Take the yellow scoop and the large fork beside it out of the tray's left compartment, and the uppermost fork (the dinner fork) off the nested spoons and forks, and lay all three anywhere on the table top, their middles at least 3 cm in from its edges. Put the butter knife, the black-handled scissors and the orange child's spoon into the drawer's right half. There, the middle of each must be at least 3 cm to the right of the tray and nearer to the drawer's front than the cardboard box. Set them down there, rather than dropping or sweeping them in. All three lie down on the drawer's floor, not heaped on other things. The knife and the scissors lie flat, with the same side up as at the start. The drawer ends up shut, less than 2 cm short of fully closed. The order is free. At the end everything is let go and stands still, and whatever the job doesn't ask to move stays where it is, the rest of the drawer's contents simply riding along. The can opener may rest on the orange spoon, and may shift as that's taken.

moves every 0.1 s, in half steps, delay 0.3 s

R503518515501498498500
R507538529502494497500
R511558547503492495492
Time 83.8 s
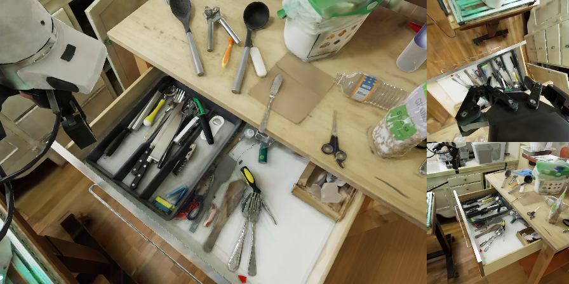C564 R441607312489599509445487582083e350516241

R512570557503490495492
R513576562503488495490
R515578563503488495500
R515576563504488493493
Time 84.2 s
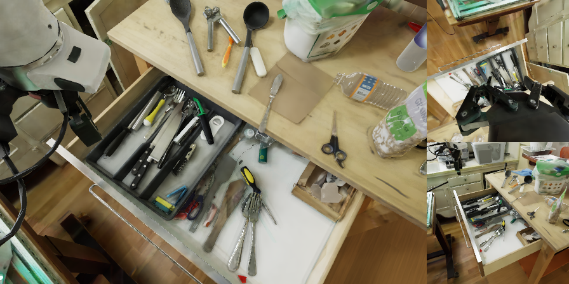C564 R441610315491599510444487582082e351516242

R515576563504488493500
R515574563504486493491
R515574563504486493495
R517574564503486495492
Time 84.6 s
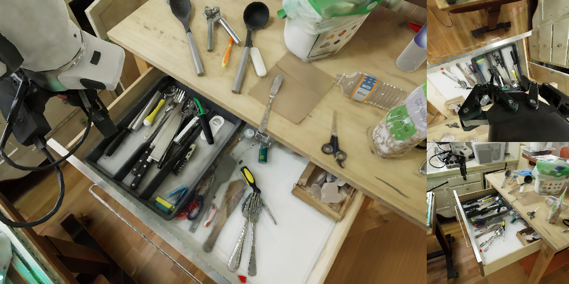C564 R443622324495599510439489578070e358514249

R517576564505488496500
R517576564505488496493
R519576565504488493500
R520574566504488493493
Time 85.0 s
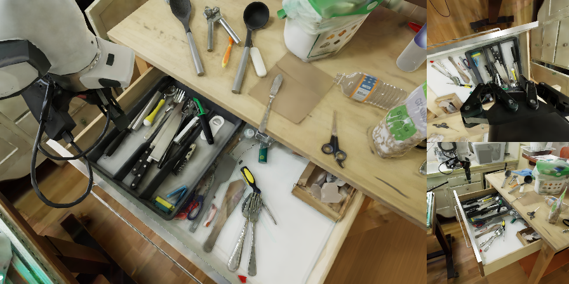C564 R445633333498599512434490575061e365514257

R521574569504488493500
R525574571504486493492
R527574572504486493495
R526574574504488493492
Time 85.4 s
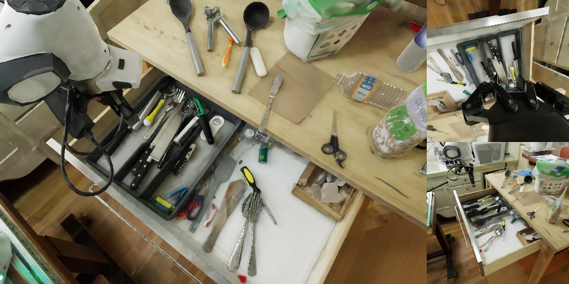C564 R446643339501599513431491572055e371514265

R527576575503488495500
R527576575503488495493
R527578575504488493500
R527578575504488493492
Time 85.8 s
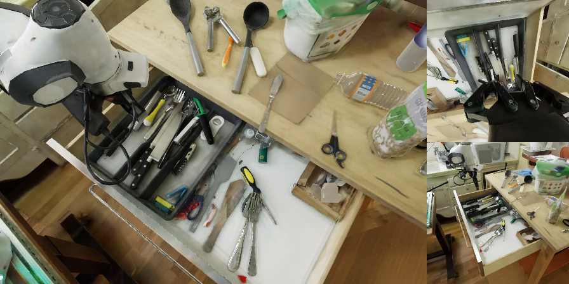C564 R448653348504599515426493567046e378517275

R527578575504486493500
R527578575504486493493
R527578575505488491500
R527578575507488492493
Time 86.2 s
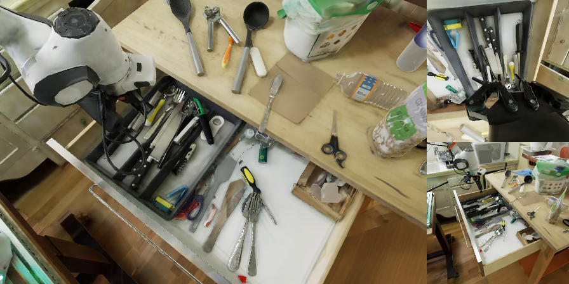C564 R450665357507598516422495563036e386523288

R527578572506488494500
R524558557505490496500
R526552553505492496500
R526544549505494496500
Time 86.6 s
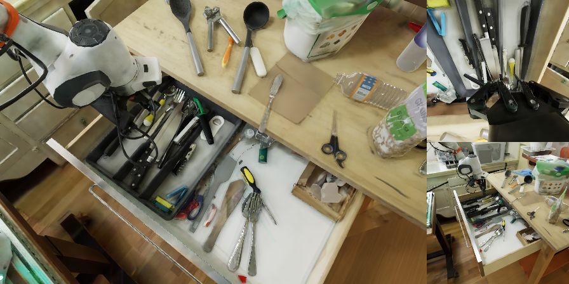C564 R451674365510598518419497559030e391529296

R523540545505494496500
R521534541505494496500
R518530537505494496493
R517526532502494497493
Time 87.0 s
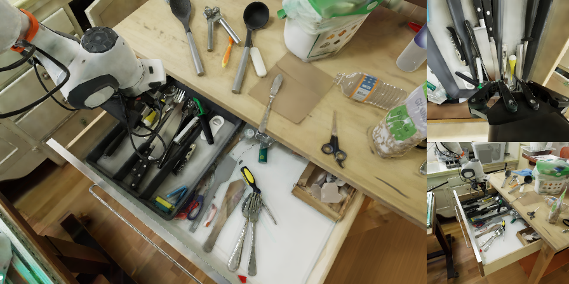C564 R453683371511598519417498556026e396536303

R516522529502494497494
R514518528502494497500
R514518528502494497500
R512518527502494497500
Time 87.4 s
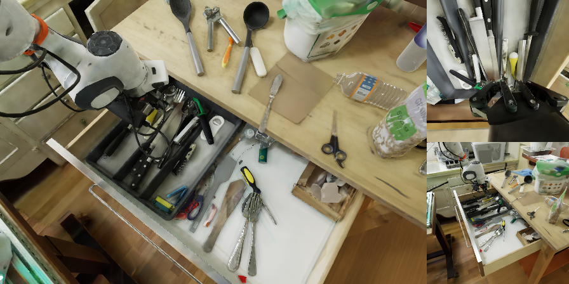C564 R454688375512597520416499554019e398541307

R513516526502496497500
R511512522504496497500
R511508517
R510504515
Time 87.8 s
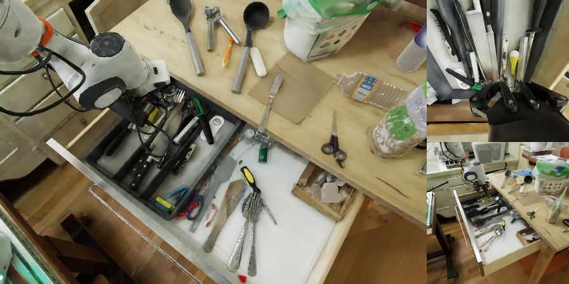C564 R455690377512597521415499553019e399543309

R511502513
R511500513
R511500513
R509502509
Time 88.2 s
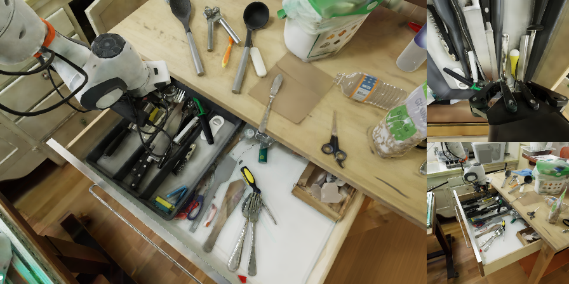C564 R455691378513597521415500553019e400544309

R506502506
R503502502
hold
hold
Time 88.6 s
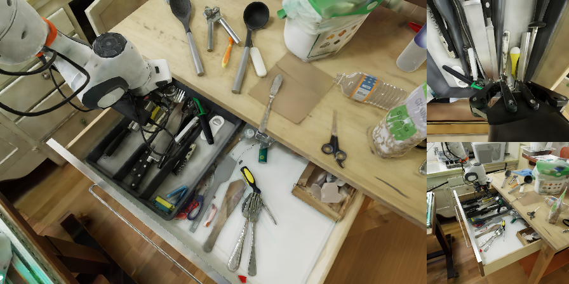C564 R456691380513597522415500552019e400544310

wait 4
R500506500
R500512500
R499514502
R501520503
R503522504
R504520505
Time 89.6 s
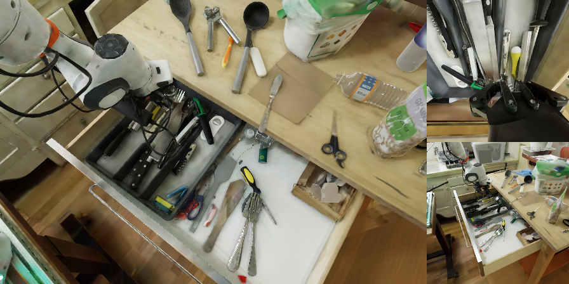C564 R456692380513597522414499552019e401545310

R504522505
R504522505
R504520505
R504520505
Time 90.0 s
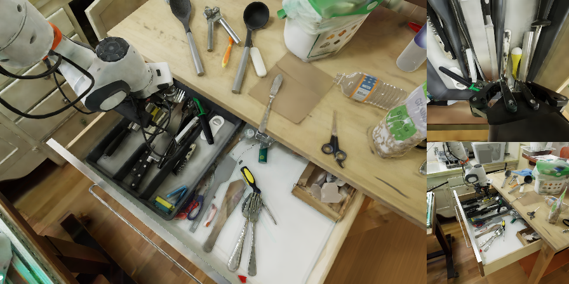C564 R456694380513597522414499552019e402547311

R504520505
R504520505
R504520505
R504522505
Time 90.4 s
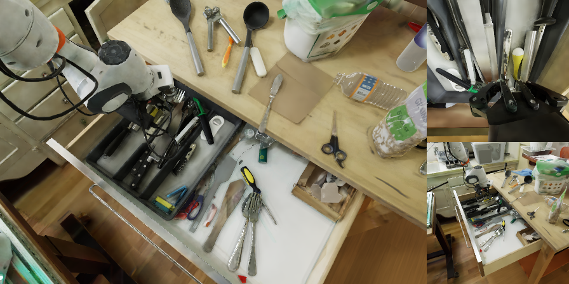C564 R456697380513597522414499552019e403549312

R504520505
R505520503
R505520503
R505520503
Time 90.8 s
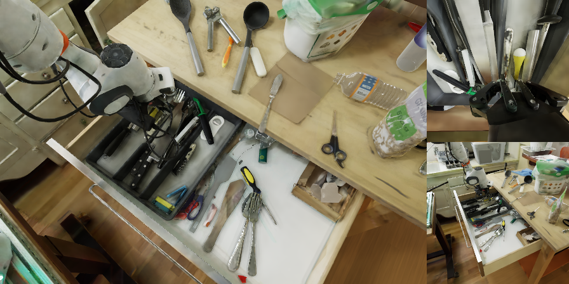C564 R456700381513597522415499552019e404551313

R503518504
R503518504
R503518504
R503518504
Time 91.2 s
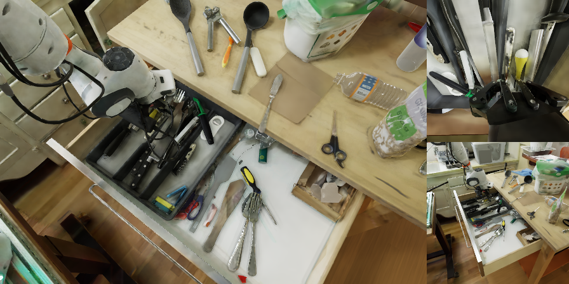C564 R457702381513597522415499552019e405553313

R503518504
R503518502
R502518501
R503522499
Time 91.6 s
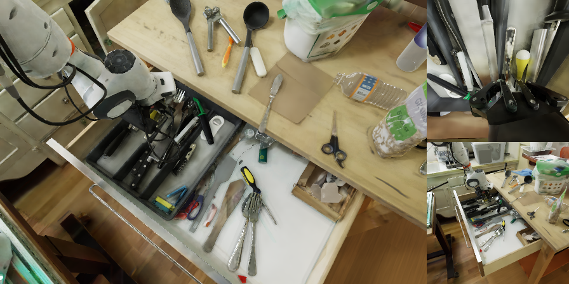C564 R457704381513597522415499552019e405555314

R500500500
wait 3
R500500500500500500482
R500500500500500500482
R500500500500500500484
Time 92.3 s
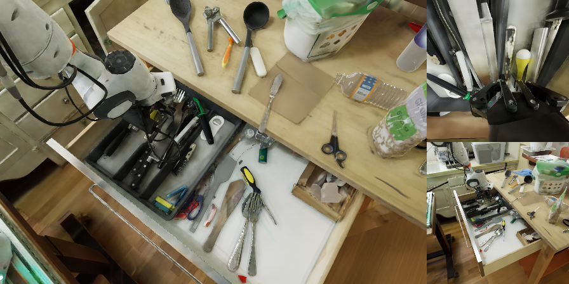C564 R457704381513596523415499552019e406555314

R498500499500500500492
R498500499500500500492
R498500499500500500493
hold
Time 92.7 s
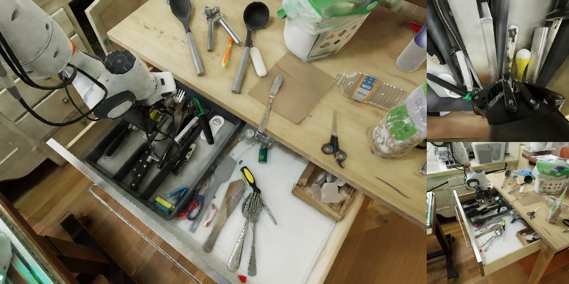C564 R457704381513596523415499552008e406555314

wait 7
R498486499
R499470497
R495448493
R492426486
R479412472
R465406456
R449410440496498503492
R437416428495498504492
R430420425495496504492
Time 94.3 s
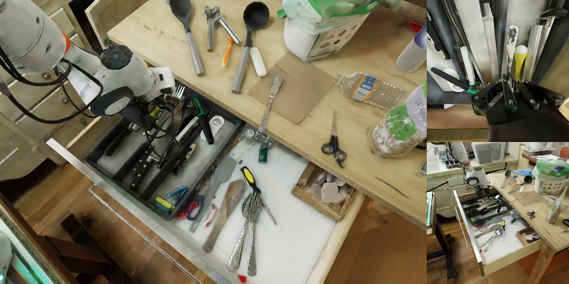C564 R457700382514596524415500552008e404552313

R428420424
R433414431498494503492
R438406438499492502492
R450396454499484502492
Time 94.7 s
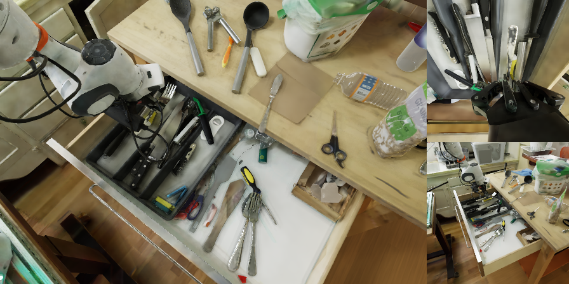C564 R451689375514596524414500551008e399541306

R458388465497478501492
R465384481497476501492
R474384490497474501492
R479386497497474501492
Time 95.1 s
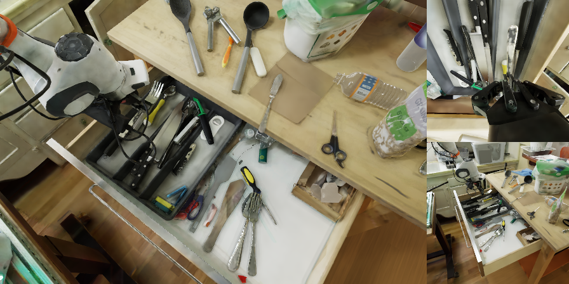C564 R443679369512596524412499547008e393531298

R481390501497472501492
R485396510497472501492
R488400521497470501492
R494410540497470501493
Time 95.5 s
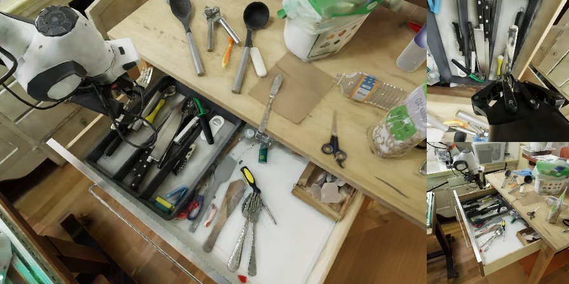C564 R440664371509596526406499535008e386524289

R500418553497470501493
R506436567497474501493
R512452577497476501493
R517472585497478501493
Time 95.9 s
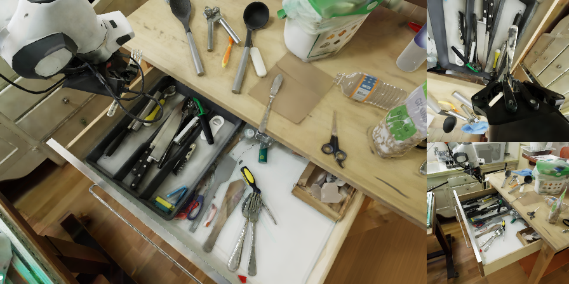C564 R438651375505596527402499521008e381520284

R519490593497480501493
R524504598495480502493
R523510602495480502493
R524512605496480503493
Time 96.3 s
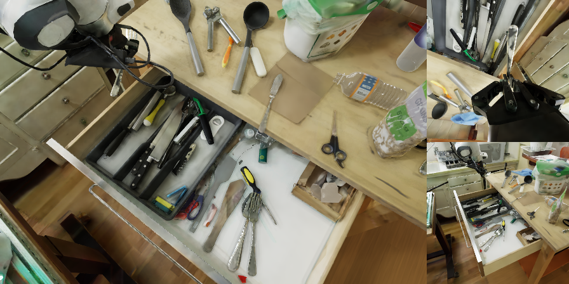C564 R438644384503596528401500511008e381520284

R525510608497482501493
R526508606497482501493
R526506606497482501493
R525506608497482501493
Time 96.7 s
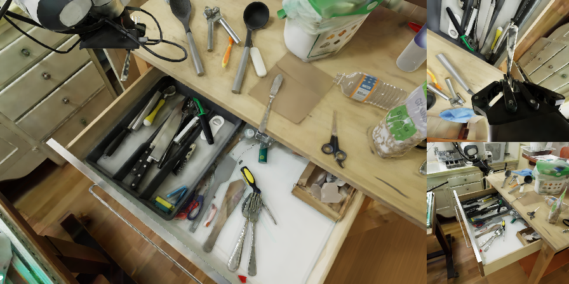C564 R441644399500596527400500500008e387526293

R525506608496480500493
R525508608496480500493
R525508608496480500493
R522508581497486501493
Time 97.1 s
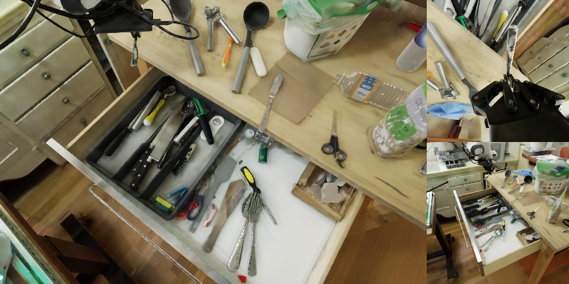C564 R443645413498596527400500492008e393533301

R521518573497488501493
R520524563496490500493
R515520552497490498493
R510526540497494498493
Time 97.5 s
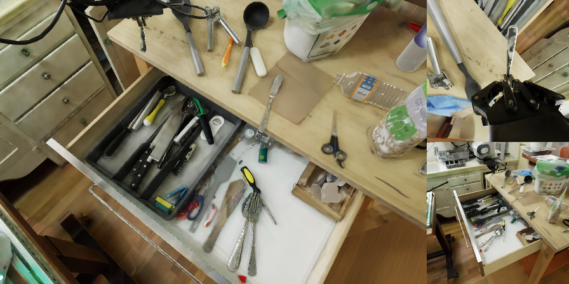C564 R445646425495596527401500484008e397542309

R508528527
R505528516
R505524512
R505516512
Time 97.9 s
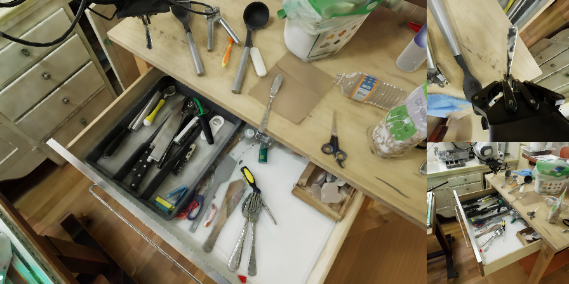C564 R447650431494596527402499481008e400548313

R505512512
R505512512
R505510512
R507512513
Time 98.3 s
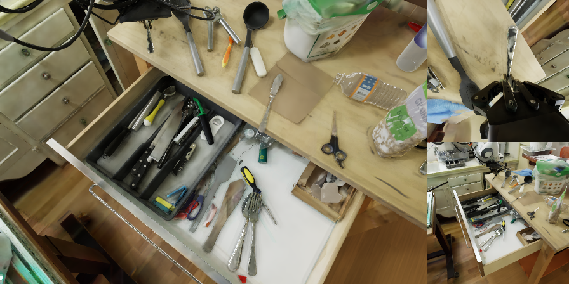C564 R447654432493596526402498481008e400551315

R507512513
R507508513
R507504513
R507500513
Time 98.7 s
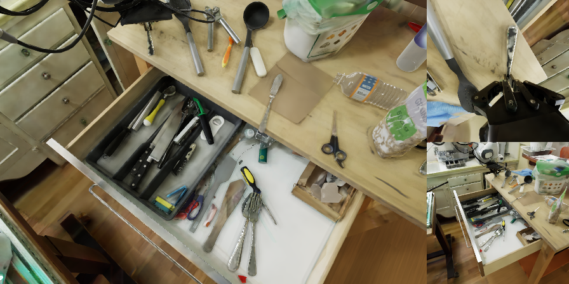C564 R446656431493597525402498480008e401552315

R507498513
R506498510
R505500507
R505500503
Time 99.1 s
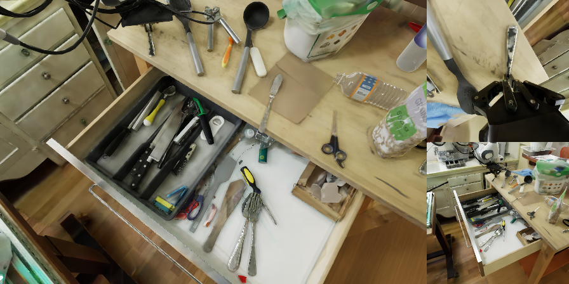C564 R447657432493597525402498480008e401553316

R505502498
R504500497
R500500496
hold
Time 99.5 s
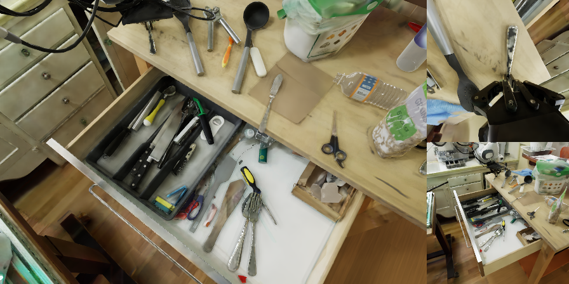C564 R447657433494597526402500479008e401553317

R497498496
R497498496
R497498496
R497498496
hold
hold
R497498496
R497500496
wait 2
R498498499500498500514
R498498499500498500511
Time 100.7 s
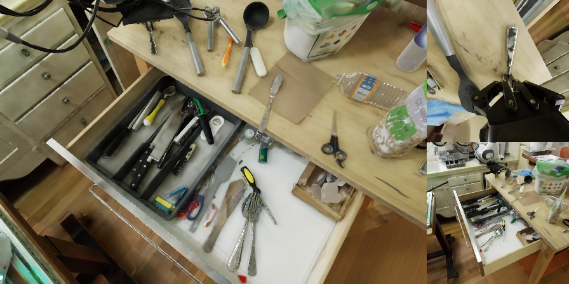C564 R448657433495597525402500480008e401554317

R498498499500498500510
hold
hold
hold
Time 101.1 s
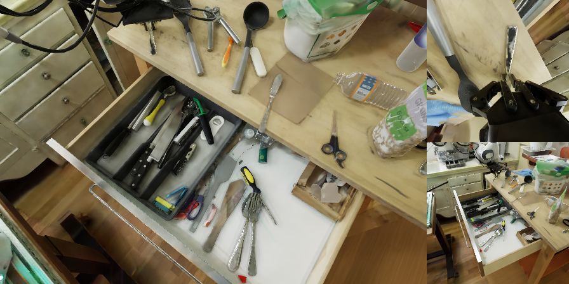C564 R447657433495597525402500480016e401554317

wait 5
R500476496
R501452494
R504432477501504503500
R506424460503510506500
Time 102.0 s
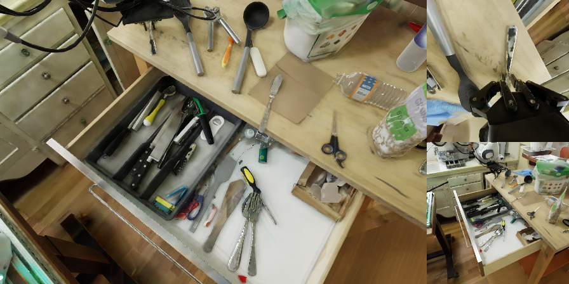C564 R447657433495597525402500479019e401553317

R508444431505520512500
R507470410506528517500
R504494395507532520500
R503508392510536519500
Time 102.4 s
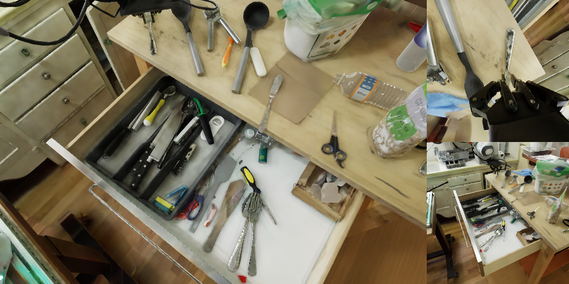C564 R449648431495597526402500480019e400549314

R500512393513536518500
R498512392514536517500
R500512393512536516500
R502512394512536516500
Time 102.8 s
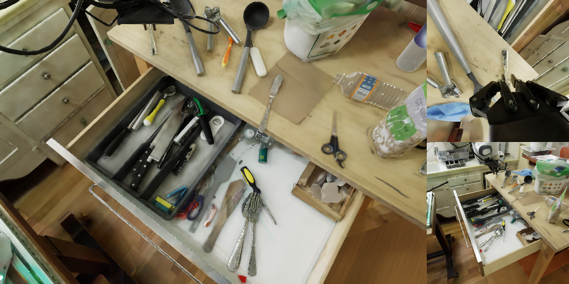C564 R452646418490595529401492494019e400541305

R503520396512536516500
R504528402514538517500
R505544409513536514500
R506556414511534513500
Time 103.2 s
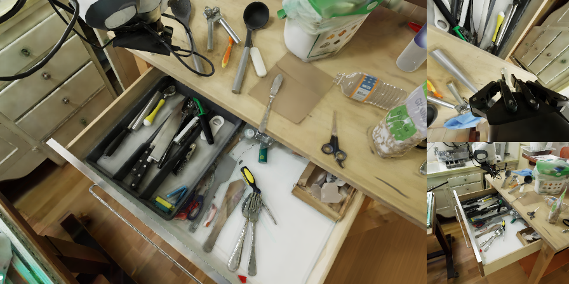C564 R453649404486593535402482510019e400534297

R506568428510530510500
R507576438509528509500
R507584454508524507500
R509594466506522506500
